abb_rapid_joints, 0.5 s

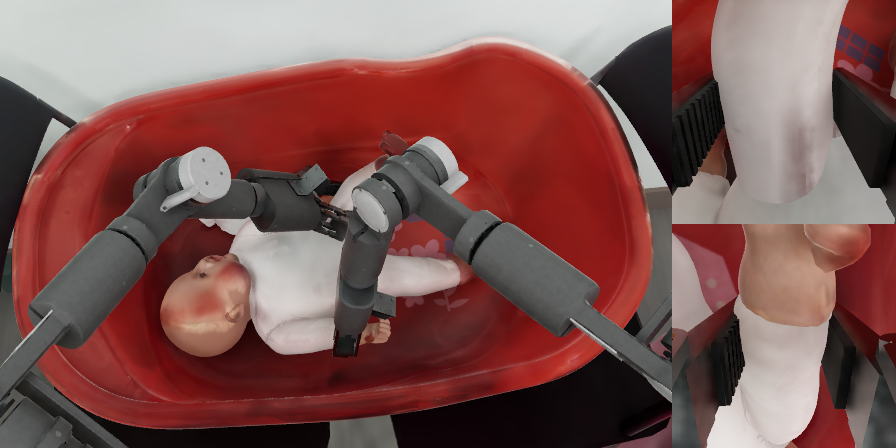R joints -40 108 49 -28 31 79 136, 473 24 63, -10 11 -99, -97 21 12, 30. L joints -135 -103 139 -26 -75 40 60, 656 -21 92, 21 -70 -68, -91 -40 14, 50. Camera 175 76 1104, 41 -6 -91, -15 -99 0
T_ROB_R: MoveAbsJ [-40.0,107.6,48.5,-27.8,30.5,78.9,136.4], vmax, fine, tool0;
T_ROB_R: g_MoveTo 30.1;
T_ROB_L: MoveAbsJ [-134.6,-102.5,138.5,-26.1,-74.9,39.5,59.7], vmax, fine, tool0;
T_ROB_L: g_MoveTo 50.2;

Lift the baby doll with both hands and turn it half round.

T_ROB_R: MoveAbsJ [-41.1,106.6,47.3,-32.1,30.6,81.2,137.9], vmax, fine, tool0;
T_ROB_R: g_MoveTo 55.9;
T_ROB_L: MoveAbsJ [-132.5,-99.0,141.7,-33.2,-74.0,38.6,55.9], vmax, fine, tool0;
T_ROB_L: g_MoveTo 72.1;
